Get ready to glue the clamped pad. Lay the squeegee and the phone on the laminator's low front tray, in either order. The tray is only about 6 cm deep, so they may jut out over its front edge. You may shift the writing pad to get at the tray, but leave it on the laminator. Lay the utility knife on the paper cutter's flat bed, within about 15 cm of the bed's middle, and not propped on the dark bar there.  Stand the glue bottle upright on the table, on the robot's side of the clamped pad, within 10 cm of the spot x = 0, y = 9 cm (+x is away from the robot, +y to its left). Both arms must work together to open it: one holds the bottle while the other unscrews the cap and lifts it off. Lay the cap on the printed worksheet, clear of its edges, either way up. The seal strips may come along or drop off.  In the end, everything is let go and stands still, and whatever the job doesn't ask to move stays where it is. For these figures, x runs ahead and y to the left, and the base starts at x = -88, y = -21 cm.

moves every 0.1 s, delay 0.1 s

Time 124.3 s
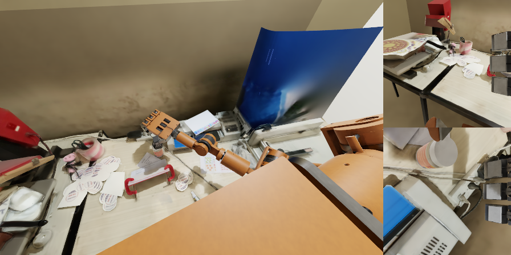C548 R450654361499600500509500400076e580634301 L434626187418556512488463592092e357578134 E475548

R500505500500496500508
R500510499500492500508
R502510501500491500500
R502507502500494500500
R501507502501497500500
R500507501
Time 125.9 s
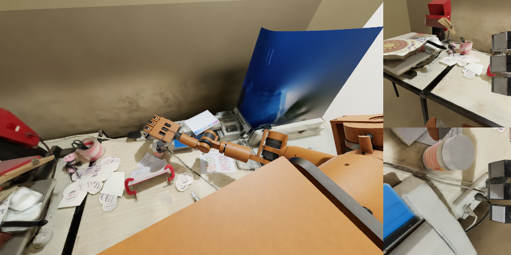C548 R450665360499600499523500403084e587629316 L434626187418556512488463592092e357578134 E475548

R500503500
R500503500
R500503500
R500502500500499500500
R500502500
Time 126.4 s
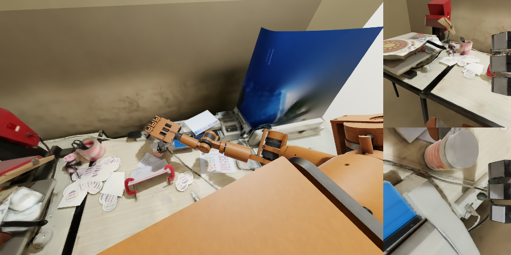C548 R450666360499600499524499403084e587629317 L434626187418556512488463592092e357578134 E475548

R500502500
R500503500
R500503500
R500503500
hold
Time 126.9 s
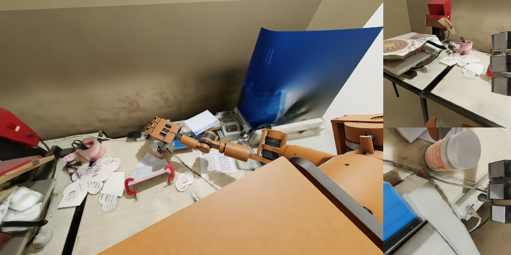C548 R450668360499600499524500403084e587628317 L434626187418556512488463592092e357578134 E475548

hold
hold
hold
R499500500500499500460
R497500501500499500460
R498498502
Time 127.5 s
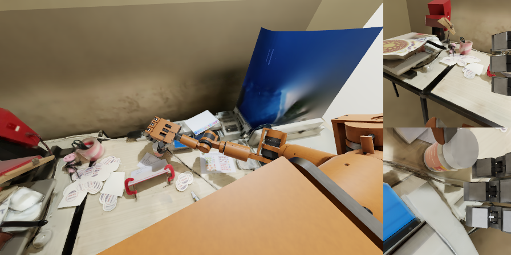C548 R450668360499600499525500403045e587628318 L434626187418556512488463592092e357578134 E475548

R499494501
R501480499
R501467498
R512460491500505500500
R524460484500509500500e507526442
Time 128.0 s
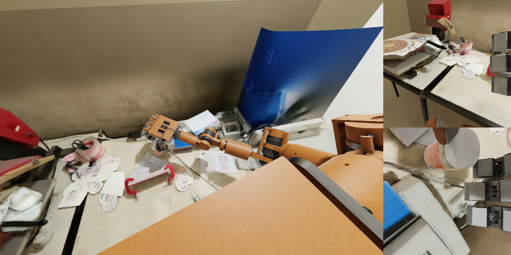C548 R451656359500600501522501403044e587630311 L435626187418556511487463592092e357578134 E475548

R532462477499511501500
R534464475500512500500
R534464474499512500500
R535464474498512500500
R520479485499507501500
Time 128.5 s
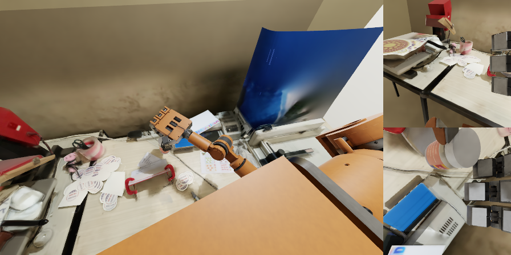C548 R469636347501600501501501400044e587638278 L434626187418556512488463592092e357578134 E475548

R505495494
hold
hold
hold
hold
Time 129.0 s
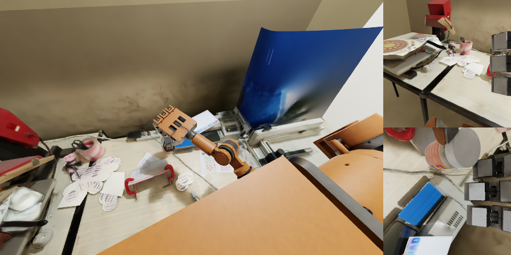C548 R470635346500600500499500400044e585638269 L434626187418556511488463592092e358579134 E475548

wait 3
L500502500e501501500
L499507502500500502500e503505499
L498514505499499505500e507510499
L497521508498498507500e510516498
L498526511497498509500e513521499
L498530514497499510500e514526502
L500535518497499510500e515530505
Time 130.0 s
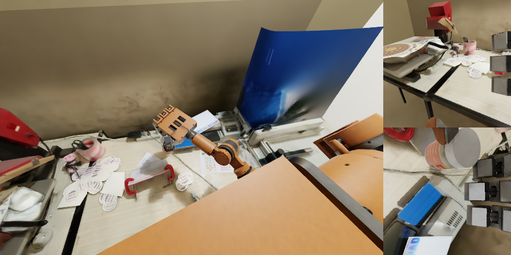C548 R470635346500600500499500400044e585638269 L433637192410544508491465593092e362587135 E475548

L501537522497500510500e517533508
L504538527496501509500e518536513
L508538531496502509500e519540518
L512537536497503509500e520542523
L516535541497505508500e520541528
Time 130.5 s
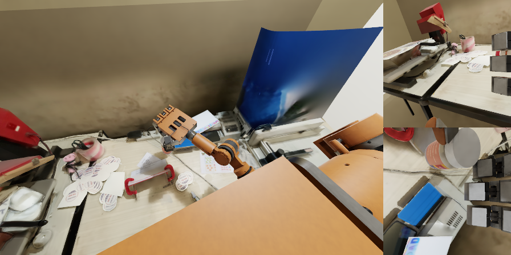C548 R470635346500600500499500400044e585638269 L436657206404527508500469595092e371606142 E475548

L520532545498507507500e518540534
L523528548498509507500e517538539
L526524551499510507500e517535543
L529520552500511505500e516531547
L530515552501512505500e514526549
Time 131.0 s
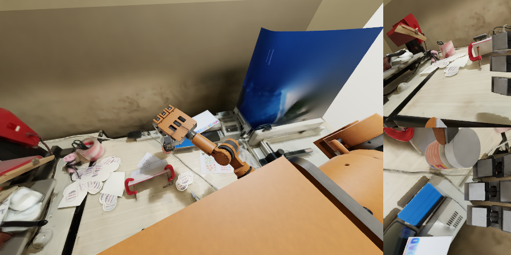C548 R470635346500600500499500400044e585638269 L448671231404514524520473594093e380624162 E475548

L531510550501512505500e513521549
L531506547502512505500e512517547
L529502543502512504500e510512544
L527500538502511504500e508508540
L524499531502510503500e507505535
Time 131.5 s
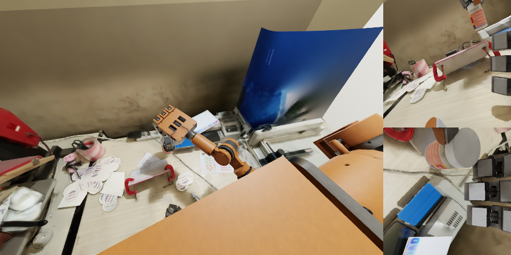C548 R471635346500600500499500400044e585638269 L464673254411504545542473586093e386632183 E475548

L519498525502508502500e505503529
L514498518502506502500e504501521
L508499510501503502500e503501512
L503500504e501500505
hold
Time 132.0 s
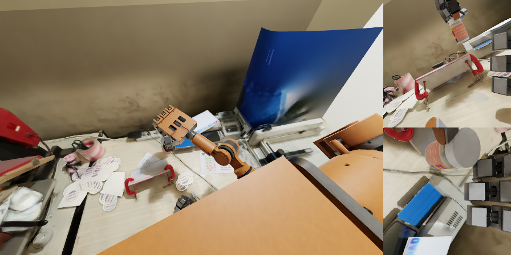C548 R471635346500600500499500400044e585638268 L470673262415501553551472581093e389633194 E475548

hold
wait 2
R499503490e499499489
R498507463500500499500e503496465
R498507435e506490441
R498499424e508482429
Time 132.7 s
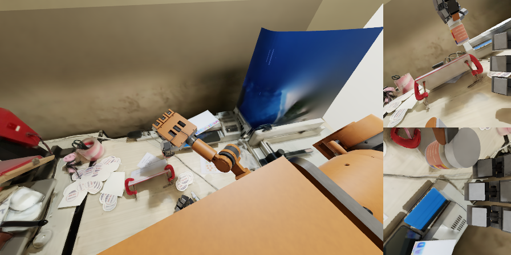C548 R470637332501600501499501400044e586636258 L470673262415501553551472582093e389633194 E475548

R501491434e507478435
R501489458500501501500e504482456
R500494483e502491481
R501499497
hold
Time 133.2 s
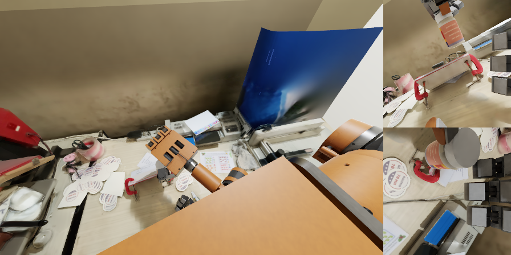C548 R470633313500600501498501400044e589629236 L470673262415501553551472581093e389633194 E475548

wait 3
R500504499e500499498
R501513495499502500500e501494488
R501524487499503500500e502486476
R502533478500504499500e503479466
R500536465498503500500e503473461
